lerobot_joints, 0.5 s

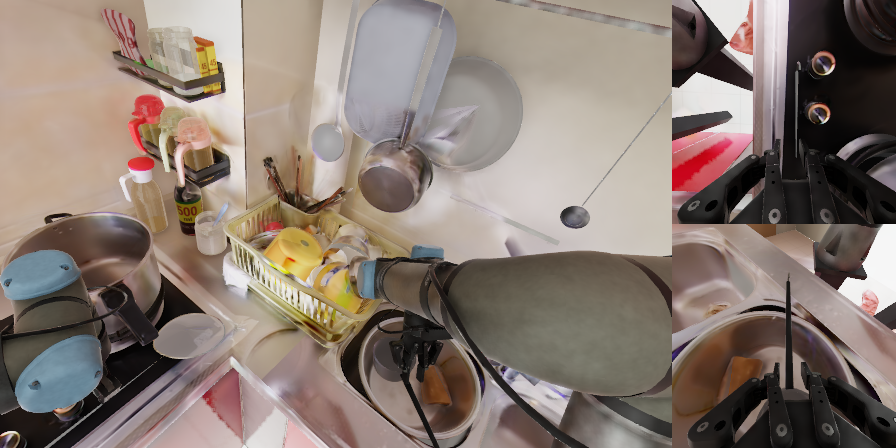R joints -90 -112 -113 -78 90 170, 374 -360 14, -57 2 -82, -13 99 11, 36. L joints -58 -74 -140 -57 92 -110, 321 287 94, -4 5 -100, 62 78 1, 31. Camera 16 -24 772, 76 -16 -62, -9 -98 15
{"right_j1.pos": -90.3, "right_j2.pos": -112.0, "right_j3.pos": -112.9, "right_j4.pos": -78.1, "right_j5.pos": 90.3, "right_j6.pos": 170.4, "right_grip.pos": 41, "left_j1.pos": -57.9, "left_j2.pos": -74.1, "left_j3.pos": -140.0, "left_j4.pos": -57.2, "left_j5.pos": 92.0, "left_j6.pos": -109.8, "left_grip.pos": 36}

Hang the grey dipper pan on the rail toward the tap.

{"right_j1.pos": -90.6, "right_j2.pos": -113.3, "right_j3.pos": -117.0, "right_j4.pos": -72.7, "right_j5.pos": 90.6, "right_j6.pos": 170.6, "right_grip.pos": 32, "left_j1.pos": -56.9, "left_j2.pos": -85.4, "left_j3.pos": -143.2, "left_j4.pos": -43.2, "left_j5.pos": 92.4, "left_j6.pos": -108.9, "left_grip.pos": 27}
